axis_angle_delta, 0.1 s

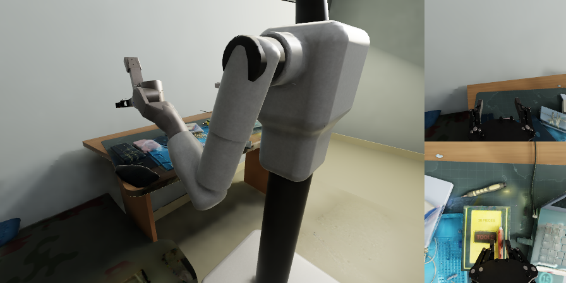R 499 -261 54, 33 -4 -94, -11 -99 0, 24. L 576 246 199, 96 -11 -26, -12 -99 -2, 70. Camera -229 549 381, 66 -63 -40, -69 -72 0

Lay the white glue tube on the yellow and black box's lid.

right position: 0.2 0.2 1.4; rotation: 0.35 -0.22 0.91 0.2; gripper: 2.5
